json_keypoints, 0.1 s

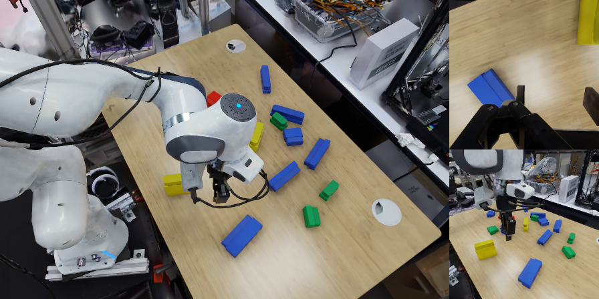R 350 -55 194, -15 5 -99, 19 98 2, 65. Camera 244 -407 978, 19 50 -85, 94 -35 0
{"arm": {"points": [367.5, -59.9, 312.6, 341.6, -96.4, 193.4, 357.7, -12.6, 194.8]}}

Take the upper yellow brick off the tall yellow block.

{"arm": {"points": [362.8, -25.0, 289.2, 324.0, -55.8, 172.8, 340.4, 22.4, 174.1]}}
